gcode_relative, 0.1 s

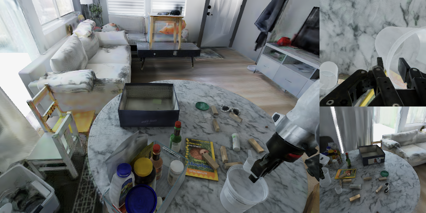R 342 29 127, 5 20 -98, 27 94 21, 30. Camera 371 443 586, 57 -55 -61, -66 -75 5

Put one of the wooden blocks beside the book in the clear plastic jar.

G91 G1 X7.9 Y-6.0 Z7.4 A0.4 B1.5 C-1.3 S45.7
